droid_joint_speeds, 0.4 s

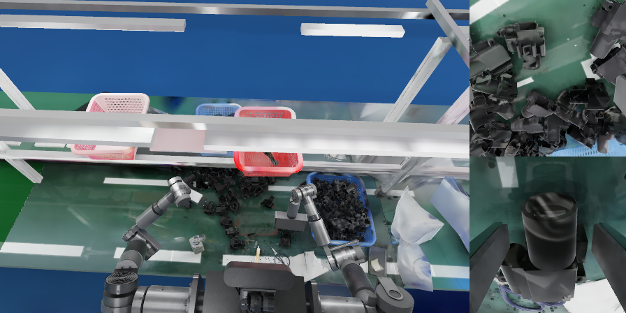R joints 140 -89 -115 -66 30 126 31, 392 -190 37, -29 1 -96, -5 -100 0, 46. L joints -124 -77 134 -116 -34 113 148, 498 273 176, 21 -14 -97, 44 90 -3, 80. Camera -88 47 1424, 57 3 -82, 6 -100 0

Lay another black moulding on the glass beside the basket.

[0.00, -0.01, -0.02, 0.00, 0.00, 0.00, 0.00, 0.44, 0.00, 0.00, 0.00, 0.00, 0.00, 0.00, 0.00, 0.06]
